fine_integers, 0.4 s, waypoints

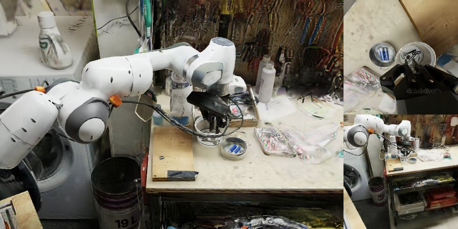R 784 44 47, 0 0 -100, -38 93 0, 22. Camera 117 -809 913, 40 70 -60, 87 -50 0
78372,4429,4728,-6055,30807,26,2223

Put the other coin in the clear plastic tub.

77198,4350,9834,-5936,30807,-12,2270
